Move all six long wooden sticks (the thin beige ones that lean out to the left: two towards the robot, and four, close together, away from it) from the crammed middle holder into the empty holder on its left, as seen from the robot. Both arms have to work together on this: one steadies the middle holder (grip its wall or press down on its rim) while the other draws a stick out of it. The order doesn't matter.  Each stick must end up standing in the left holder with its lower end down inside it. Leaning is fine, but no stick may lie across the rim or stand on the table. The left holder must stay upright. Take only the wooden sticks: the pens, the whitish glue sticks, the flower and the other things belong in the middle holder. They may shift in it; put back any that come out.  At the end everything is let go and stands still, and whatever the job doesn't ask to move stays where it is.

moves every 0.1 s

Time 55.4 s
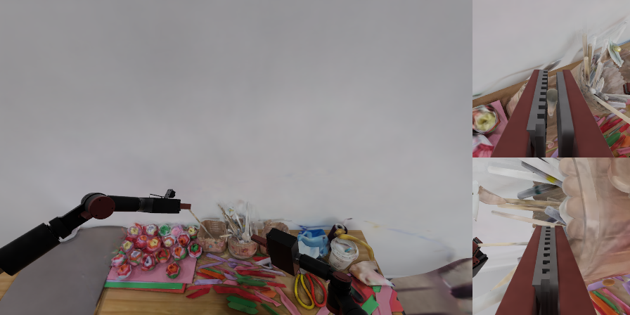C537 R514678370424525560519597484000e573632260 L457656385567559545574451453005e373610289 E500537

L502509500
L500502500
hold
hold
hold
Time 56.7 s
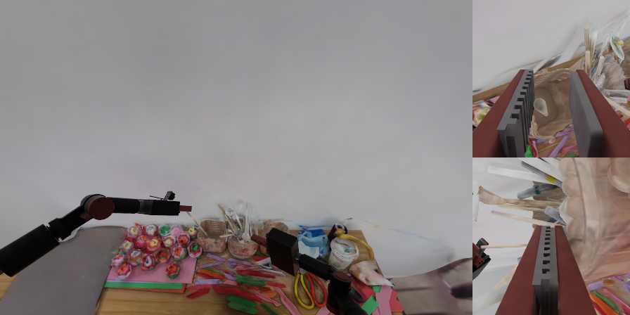C537 R514678370424525560519597484000e573632260 L456655384568559544573451453019e372611287 E500537

L492486483508498501500
L504492473515496502500
L515501467519496503500
L523510465520495503500
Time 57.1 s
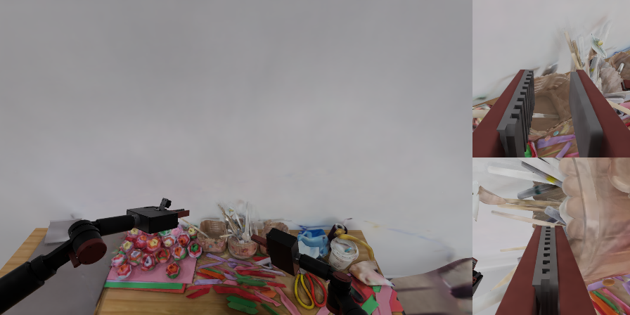C537 R514678370424525560519597484000e573632260 L458652374563549561578465448019e372621270 E500537

L528512469521494503500
L533515470520494502500
L535516476519495502500
L536519480517495502500
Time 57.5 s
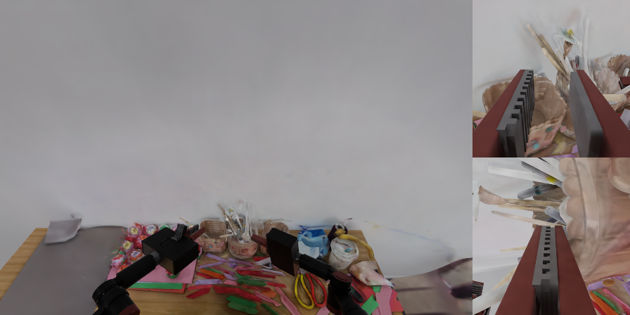C537 R514678370424525560519597484000e573632260 L472658363555530578583484447019e397637242 E500537

L537519484516495501500
L536518485515496501500
L520509491508498501500
L505502498
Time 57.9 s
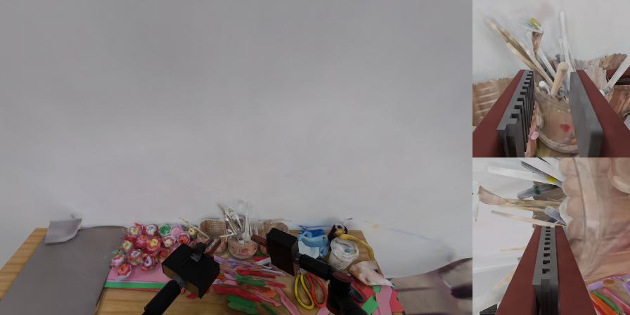C537 R514678370424525560519597484000e573632260 L483664358551518584586495449019e420638230 E500537

hold
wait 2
L507501504502500502500
L514503508504501505500
L514502512503501503500
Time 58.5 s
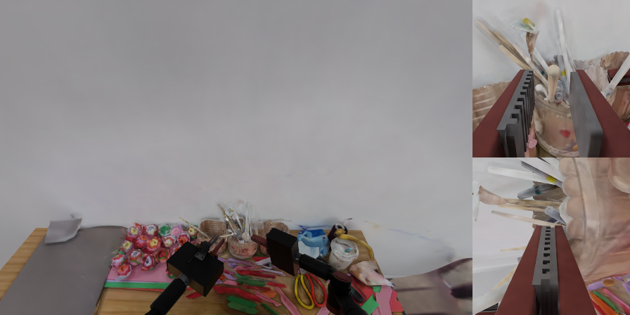C537 R514678370424525560519597484000e573632260 L487665361551517584586500448019e423637232 E500537

L511502515
L505501509
L501499502
hold
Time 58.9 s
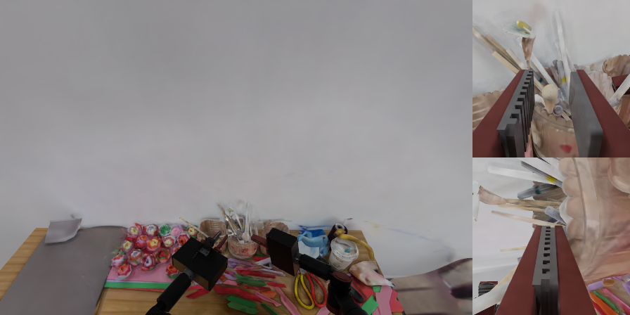C537 R514678370424525560519597484000e573632260 L489665364551517584586500448019e425637235 E500537

hold
L500500500500500500481
L500500500500500500481
L500500500500500500490
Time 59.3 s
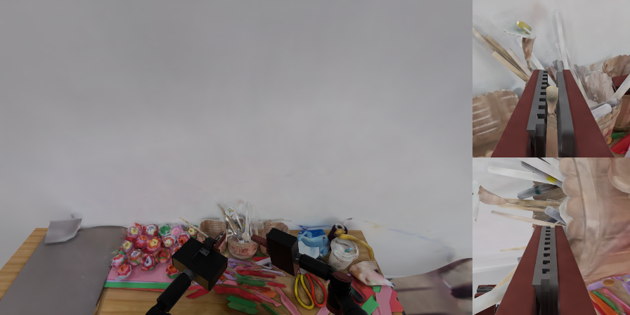C537 R514678370424525560519597484000e573632260 L489665364551517584586500448004e425637235 E500537

hold
hold
hold
L496492495
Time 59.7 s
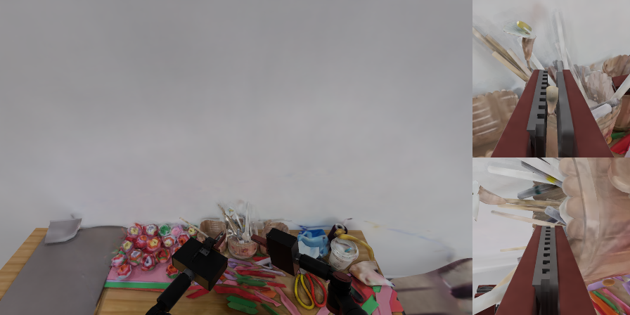C537 R514678370424525560519597484000e573632260 L489665364551517584586500448004e425637235 E500537

L493485490
L491480484
L489475480
L487473478
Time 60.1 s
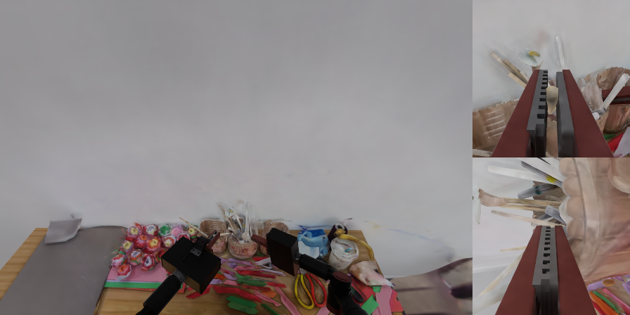C537 R514678370424525560519597484000e573632260 L484654357551516585586501449004e419637227 E500537

L487472477
L487471477
L486471478
L483473486496500500496
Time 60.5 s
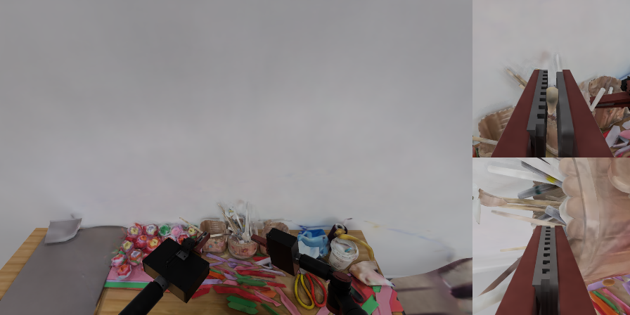C537 R514678370424525560519597484000e573632260 L478641348551517584586500449004e411637221 E500537

L480474495493501499496
L477484515489503498496
L475493533484504498496
L474493540483504498496
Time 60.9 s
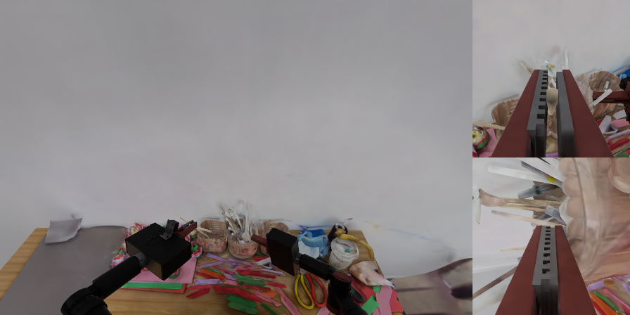C537 R514678370424525560519597484000e573632260 L469636353555530578584488446004e397638235 E500537

L473492541484503498496
L472492541484503498496
L473492540484504497496
L484493523491503498496
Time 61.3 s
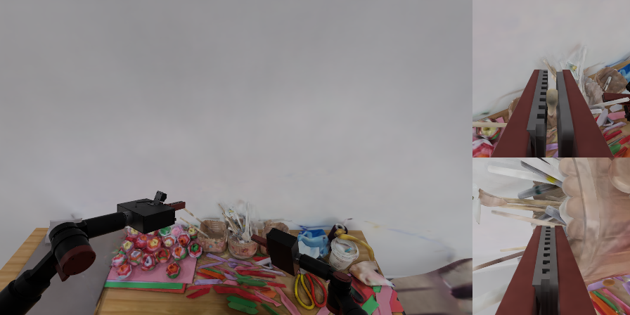C537 R514678370424525560519597484000e573632260 L458634370561545565579471447004e378627265 E500537

L496495506
hold
hold
hold
L500515510494501500496
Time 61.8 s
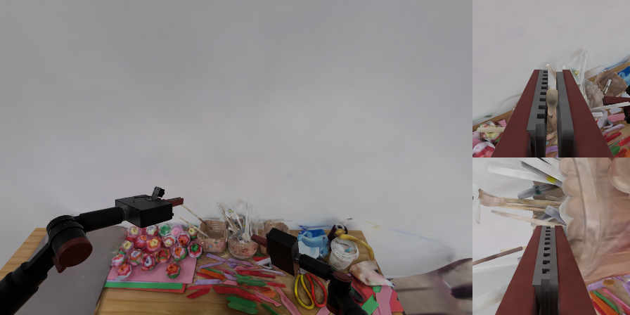C537 R514678370424525560519597484000e573632260 L457632372561546565579469447004e376625268 E500537

L500530519488502499496
L500533521487502497496
L500531522487502497496
L500532521487503498496
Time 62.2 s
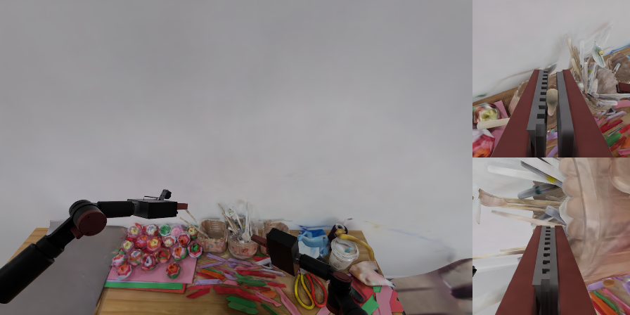C537 R514678370424525560519597484000e573632260 L456650381565557550576456452004e376619280 E500537

L501530519489503498496
L502524511494501498496
L503518503
L502511500
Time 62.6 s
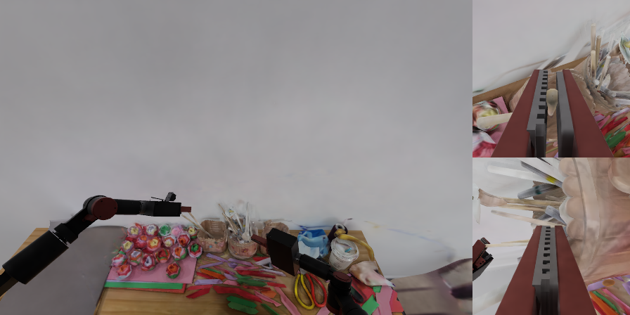C537 R514678370424525560519597484000e573632260 L457659385567560544574451454004e379616286 E500537

L500503500
hold
hold
hold
L500500500499500500515
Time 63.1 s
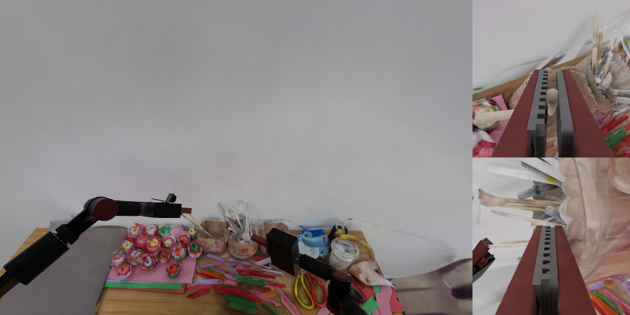C537 R514678370424525560519597484000e573632260 L457660384567560544574451454007e380616286 E500537

L500500500499500500515
L500500500500500500509
hold
hold
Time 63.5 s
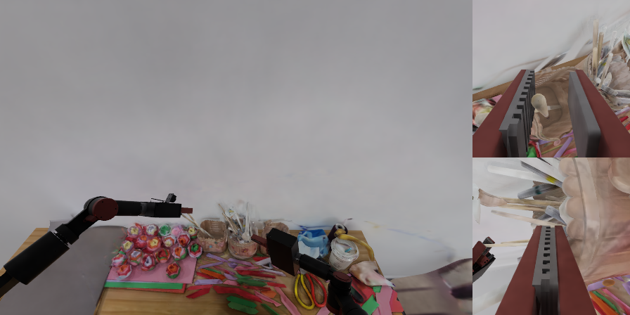C537 R514678370424525560519597484000e573632260 L457660385567560544574451454017e379616286 E500537

hold
L491489497
L481478493
L504493492504492497500
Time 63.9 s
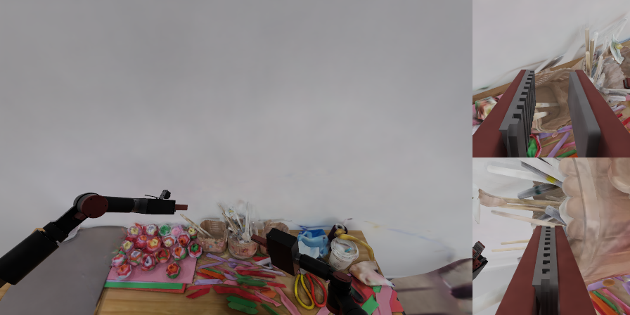C537 R514678370424525560519597484000e573632260 L454654384566558547575451455017e379617283 E500537

L531509492508484494500
L541521491509484494500
L544524492508484494500
L544523492508484494500
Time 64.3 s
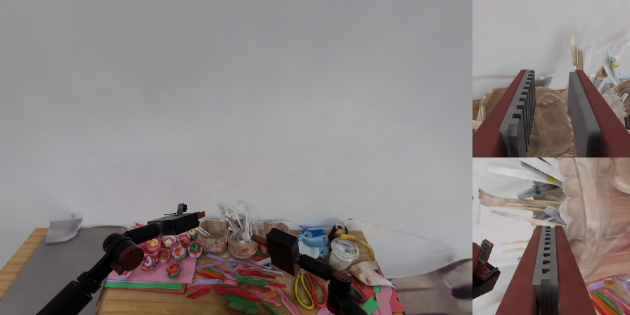C537 R514678370424525560519597484000e573632260 L469661381558547567579449467017e396633266 E500537

L545522493508484494500
L546522492508483493500
L545521493508483493500
L527511495504491496500
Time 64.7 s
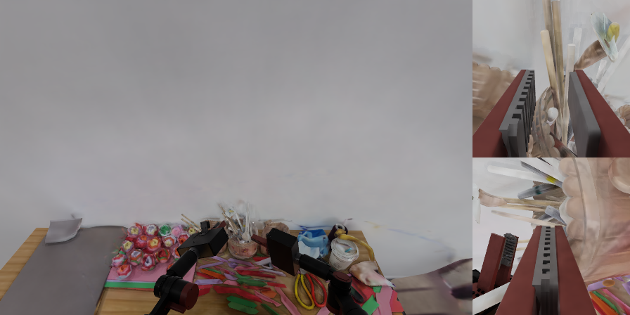C537 R514678370424525560519597484000e573632260 L486671379541533585581445481017e438632247 E500537

L509502497
hold
hold
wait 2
L504502506
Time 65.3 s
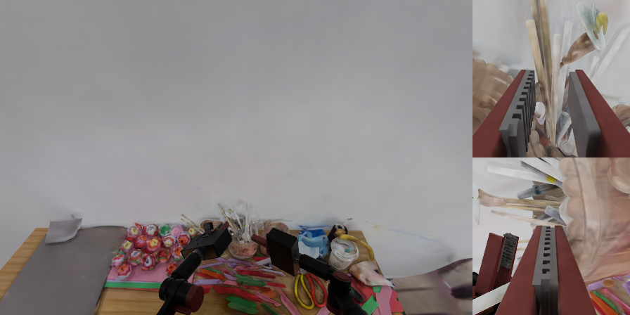C537 R514678370424525560519597484000e573632260 L489672379541532586581444482017e442630247 E500537

L508504513
L509502516
L510502516
L506501509
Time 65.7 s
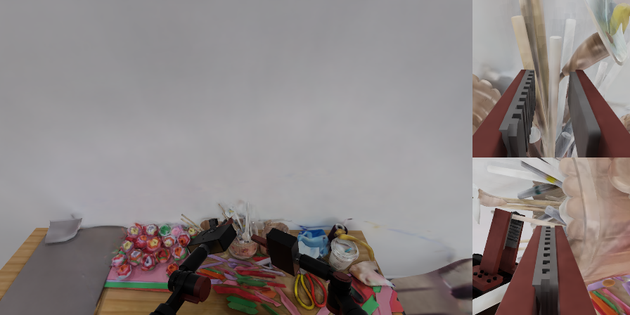C537 R514678370424525560519597484000e573632260 L493674384541532586581444482017e445628254 E500537

L501499503
hold
hold
L500500500500501500482
